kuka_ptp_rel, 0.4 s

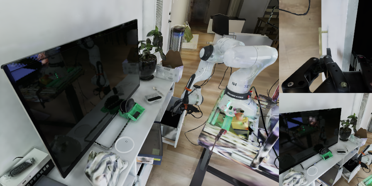R joints -53 93 10 -100 3 199 21, 334 -254 259, 17 3 -99, 96 21 17, 38. Camera 12 960 1301, 49 -67 -56, -81 -58 0

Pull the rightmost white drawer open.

PTP_REL {A1 0.11, A2 -0.90, A3 -2.25, A4 -2.28, A5 0.45, A6 0.24, A7 -0.17}
GRIP(37.0)
